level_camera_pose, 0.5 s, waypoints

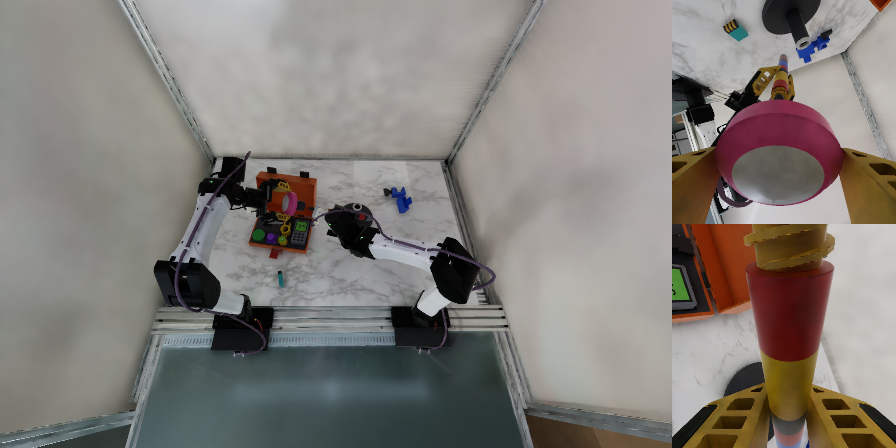R 13 791 503, -24 49 84, 36 -75 55, 21. L -134 690 469, 83 52 19, 1 -35 94, 76. Camera 969, 2 87 50, 100 -2 0
R503698376476549584536425555021 L467673367583552519501465594076

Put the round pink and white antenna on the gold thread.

R503698376476548584537424554000 L469675367581554521500464593035
